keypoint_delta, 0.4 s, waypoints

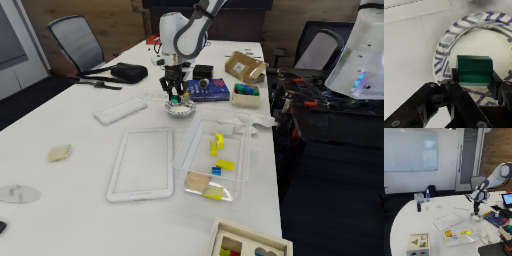R -80 439 812, 0 100 0, 90 0 -43, 40. Camera 510, 0 60 80, 100 0 0

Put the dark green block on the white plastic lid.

R474471337539501485464500514
